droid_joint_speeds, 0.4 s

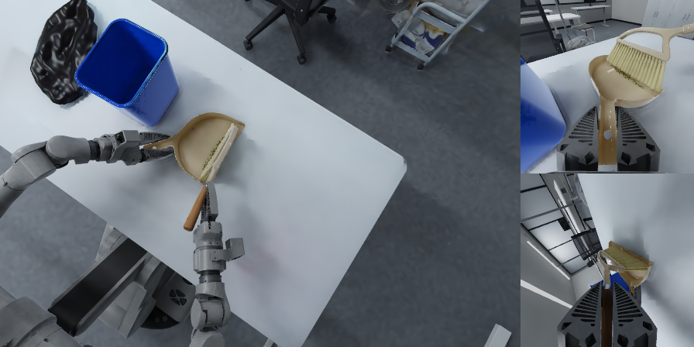R joints -104 -30 23 -133 155 -25 -24, 390 -152 163, 74 61 -27, -49 23 -84, 22. L joints 68 24 12 -144 0 72 -24, 438 78 27, 57 -40 -71, -60 -80 -3, 46. Camera 364 -351 1104, 15 10 -98, 56 -83 0

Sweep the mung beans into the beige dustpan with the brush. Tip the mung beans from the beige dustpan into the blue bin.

[0.04, -0.01, -0.03, -0.02, 0.00, 0.06, -0.02, 1.00, 0.00, 0.00, 0.00, 0.00, 0.00, 0.00, 0.00, 0.64]
